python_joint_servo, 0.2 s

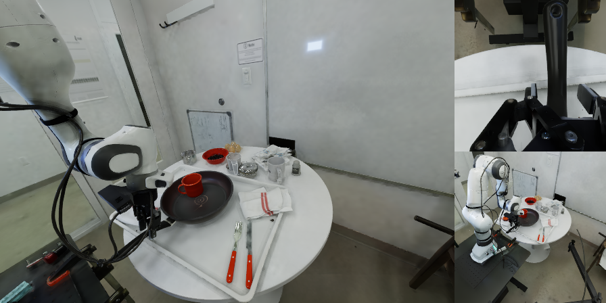R joints -7 20 8 -151 -5 155 9, 338 21 77, -28 1 -96, 4 100 0, 59. Camera 208 -462 517, 70 56 -44, 56 -81 -14
arm.servo_j([-0.129, 0.357, 0.147, -2.632, -0.092, 2.712, 0.151])
arm.gripper.move(0.059)

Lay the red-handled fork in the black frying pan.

arm.servo_j([-0.165, 0.186, 0.186, -2.640, -0.036, 2.573, 0.086])
arm.gripper.move(0.058)
